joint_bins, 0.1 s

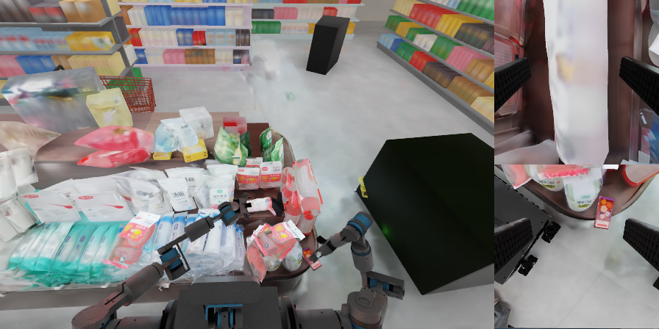R joints 142 -48 -94 -116 72 141 2, 337 -405 447, 21 6 -98, 59 -80 7, 93. L joints -138 -111 151 -45 -19 48 32, 686 -109 346, 50 -44 -75, -85 -7 -52, 92. Camera -91 -35 1520, 70 -3 -72, -4 -100 1

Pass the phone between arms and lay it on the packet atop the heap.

128 128 128 128 128 128 128 253 130 135 129 109 129 139 124 255
